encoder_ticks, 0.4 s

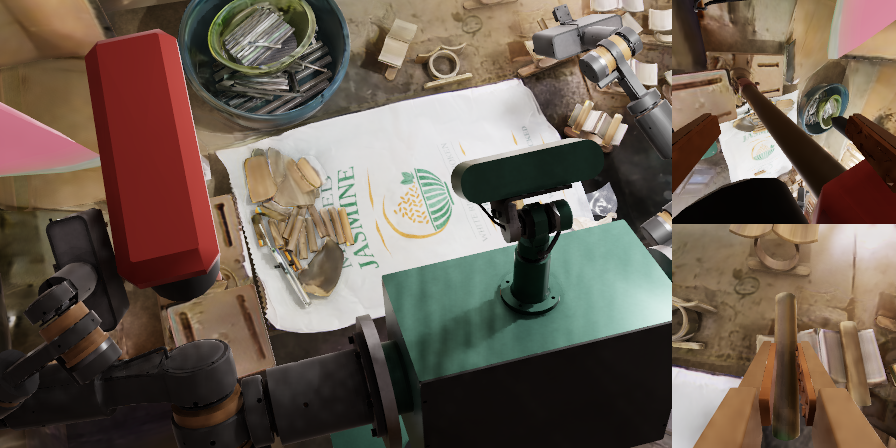R joints 162 -87 63 70 10 -71 -162, 658 -360 147, 62 8 -78, 13 -99 -1, 10. L joints -157 -10 73 -152 -111 108 -158, 258 499 496, 48 -5 -88, 88 4 48, 72. Camera -146 279 1524, 34 -8 -94, -23 -97 0
3889,1060,2766,2848,2157,1239,209,10,264,1930,2882,314,790,3282,247,72

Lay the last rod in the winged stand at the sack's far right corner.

3879,1094,2697,2823,2187,1295,257,5,264,1930,2882,314,790,3282,247,72
